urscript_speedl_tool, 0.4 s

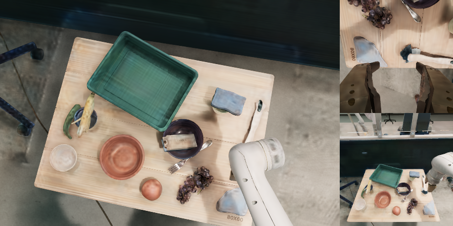R 209 1178 91, -4 100 4, 17 -3 98, 76. Camera 1407, 1 98 21, 100 -1 0

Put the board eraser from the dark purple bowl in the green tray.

speedl(in_tool([0.040, 0.020, 0.013, 0.05, 0.05, -0.09]), a=5)
rq_move(128)
